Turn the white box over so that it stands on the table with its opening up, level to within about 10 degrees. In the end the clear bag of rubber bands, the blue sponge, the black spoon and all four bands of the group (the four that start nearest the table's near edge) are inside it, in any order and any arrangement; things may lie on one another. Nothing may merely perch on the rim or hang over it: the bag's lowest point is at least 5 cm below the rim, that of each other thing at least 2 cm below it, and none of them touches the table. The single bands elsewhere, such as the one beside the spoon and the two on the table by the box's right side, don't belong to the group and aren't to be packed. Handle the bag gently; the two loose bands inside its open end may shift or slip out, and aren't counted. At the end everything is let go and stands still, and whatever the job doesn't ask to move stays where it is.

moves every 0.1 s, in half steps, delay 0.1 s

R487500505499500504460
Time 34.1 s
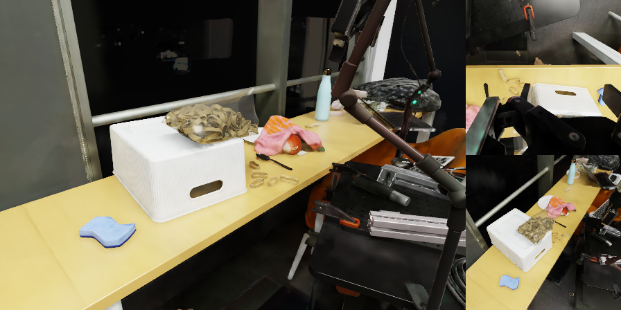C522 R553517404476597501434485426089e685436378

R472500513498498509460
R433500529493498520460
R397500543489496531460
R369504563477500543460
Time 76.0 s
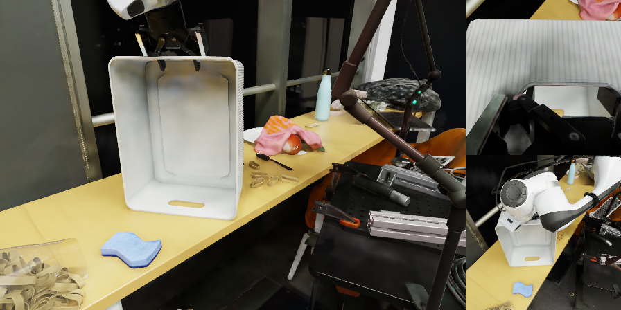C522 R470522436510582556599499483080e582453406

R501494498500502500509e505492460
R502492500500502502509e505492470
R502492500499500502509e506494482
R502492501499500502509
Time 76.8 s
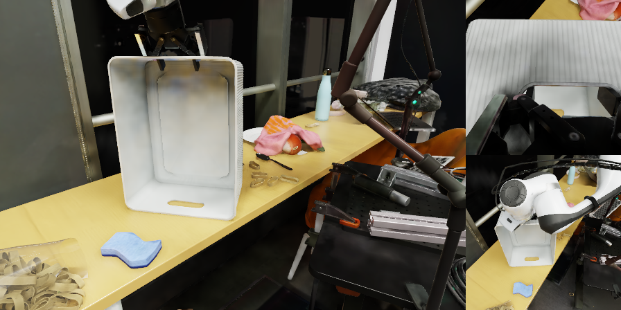C522 R470522436510582556598500482080e582452401

R503492497500500500509
R503492497500500500509
R502494500500502500509
R502494501500502500509
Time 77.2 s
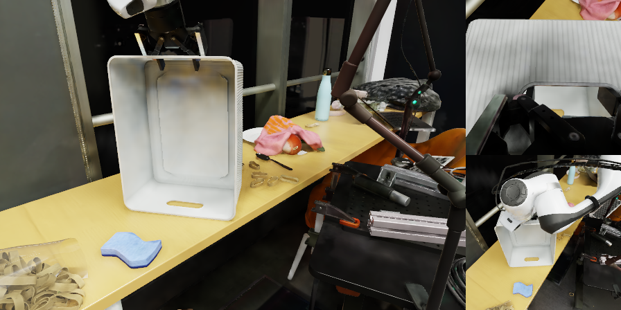C522 R470521436510583555599500483080e582452401

R502494501502502500509
R502494501502500500509
R502496501502500500509
R502498501502500500509
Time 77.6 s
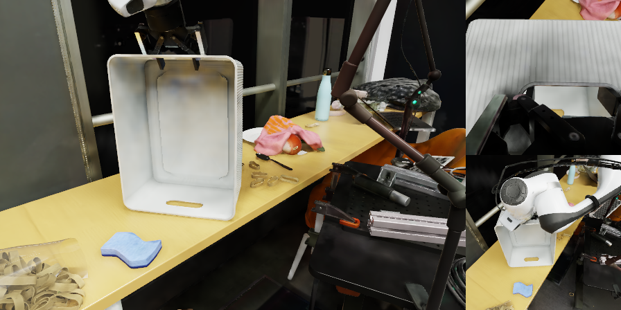C522 R469521436509583555598500483080e582452401

R502498501502500500509
R502498501502500500509
R502498501502500500509
R502498501502500500509
R502498501502502500509
R502498501502502500509
R500498502502502500509
R502502501501500498509e499502494
R504508501501500498509e496504483
R504512499499500496509e496504468
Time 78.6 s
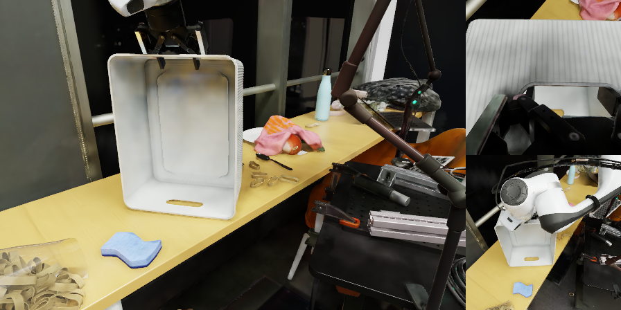C522 R470521436510582557598500482080e583451399

R501512496498500499509e497506455
R492506494496498501509e499506453
R486500493497496503509e499506461
R484502494497494503509e496506476
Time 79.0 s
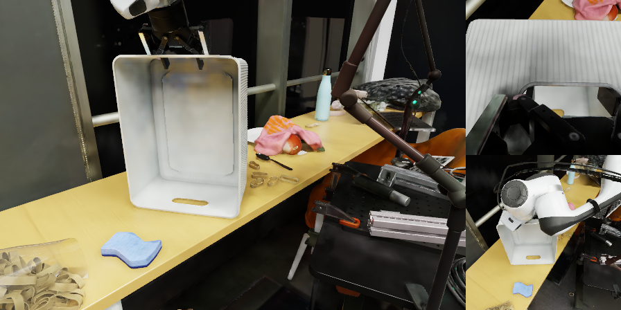C522 R472520436512581557598500480080e583451394

R483508496496494501509
R483514496494494501509
R483514496494494501509
R481514496494494501509
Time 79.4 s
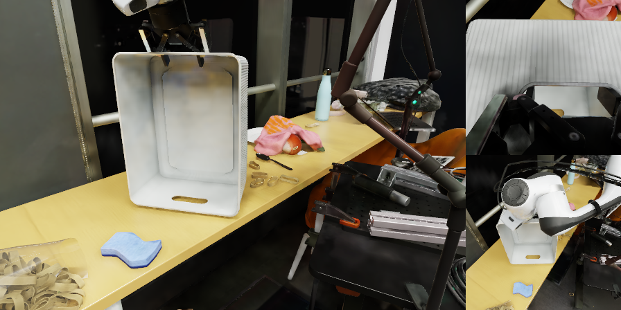C522 R472519436512581557598500480080e583451392

R482514494494494501509
R485512496496496501509
R487510497498498500509
R492506500500498500509
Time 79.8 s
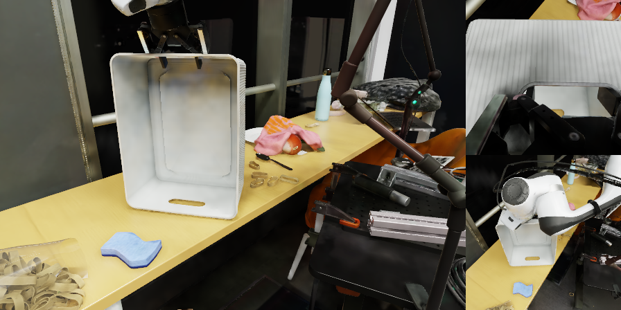C522 R471521436510582556598500482080e583451392

R492502500500500500509
R494498501500500500509
R494496501500500500509
R496496501500500500509
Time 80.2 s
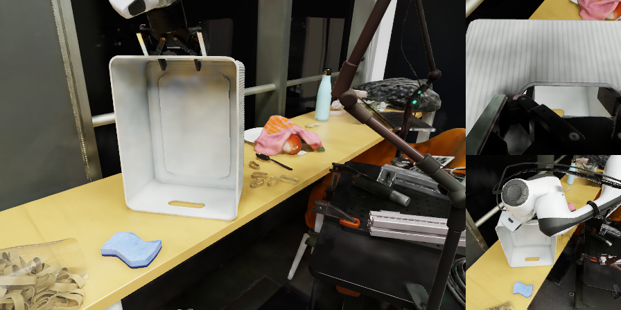C522 R470521436510583556598500483080e583451392

R496496501500500500509
R498498500500502500509
R500498500500502500509
R502500501500502500509
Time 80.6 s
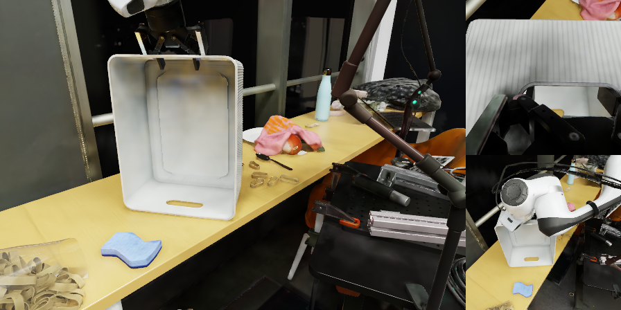C522 R469521436509583556599501483080e582452392

R504500501500502498509
R504500501500502498509
R504500501500502498509
R504500501500500498509
R504500499500500500509
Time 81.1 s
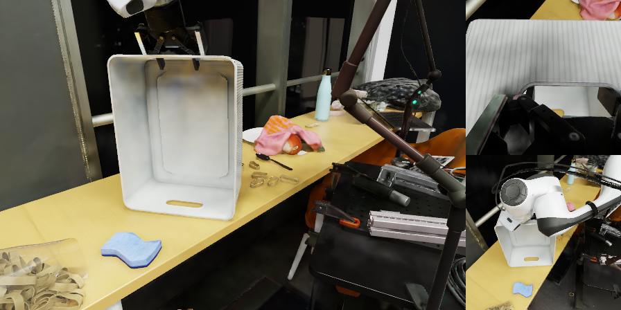C522 R470521436510583556598500482080e582452392

R502500500500500500509
R501500498500500500509
R502500500500500500496
hold
R501500496494500501500
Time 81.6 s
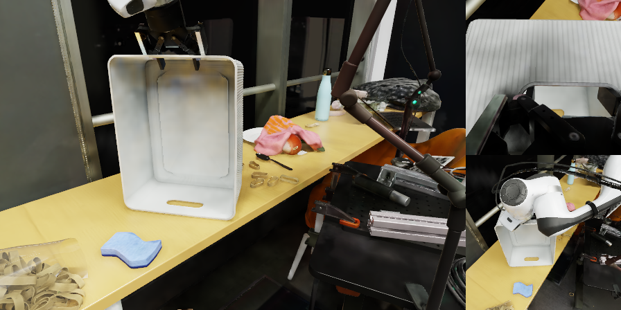C522 R470521436510583556598500482077e582452392

R501502494488500503500
R502510491470500505500
R503518487454500507500
R500500500500500500500
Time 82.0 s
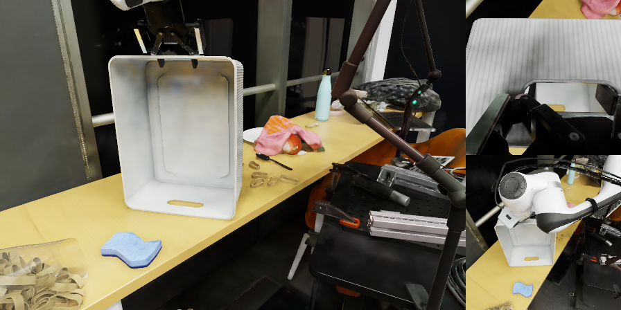C522 R469520435509587548598500482076e582452393

R500500500500500500500
R499508488
R502518483
R502520491
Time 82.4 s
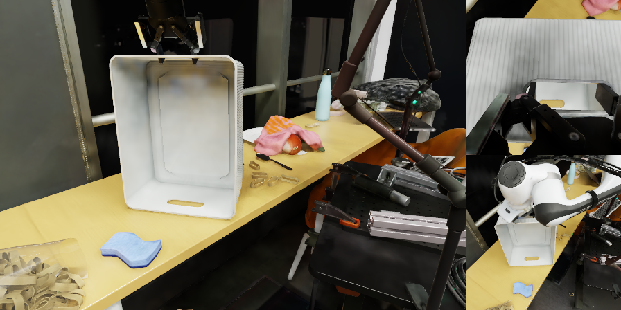C522 R469517435508588548599500483076e583451395

R503522495
R503522497
R505520488
R505518480500506498500
R506522484
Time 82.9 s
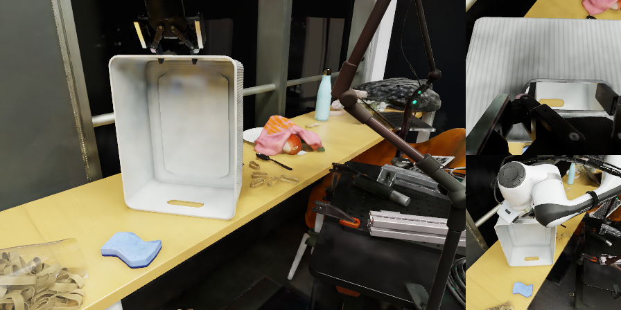C522 R469518435509588548598500482076e583451394

R504522491
R502526501
R504530507
R504532507490502502500
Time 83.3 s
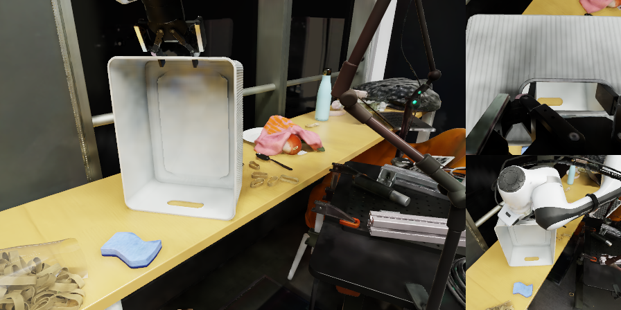C522 R469520434510587548598499481076e582452394

R502534508483502504500
R500532500465502509500
R498528492451500512500
R499522486440498515500
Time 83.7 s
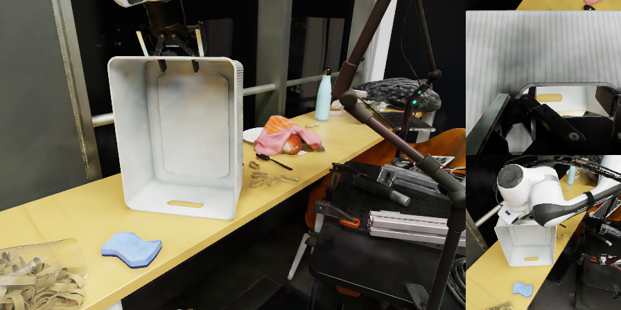C522 R469524435510592537598498479076e582452398

R500516482434498516500
R501514479432498517500
R501512477434498518500
R500510475434498518500
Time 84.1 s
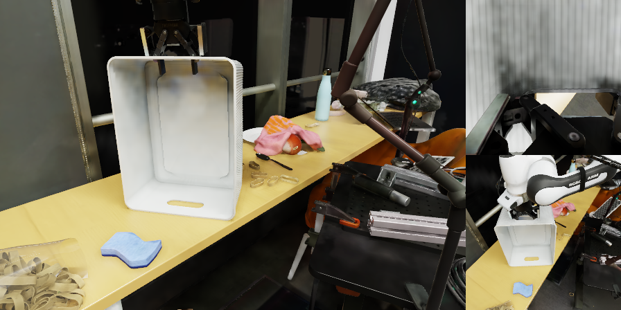C522 R469525433504600504598497480076e584450406

R502508475434498518500
R503506477440500517500
R505506478444500514500
R508508482457500510500
